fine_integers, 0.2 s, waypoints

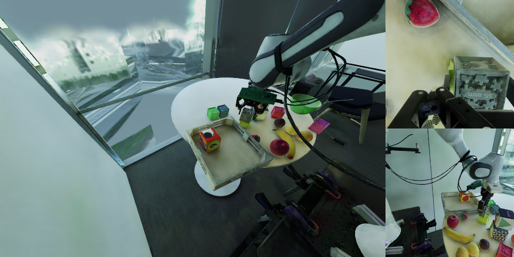R 590 -69 87, 0 0 -100, 86 50 0, 67. Camera 311 446 516, 59 -37 -72, -54 -84 -1
58955,-6949,8744,-15643,-27220,0,6663

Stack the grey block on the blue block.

58737,-6859,8875,-15626,-27207,26,1051
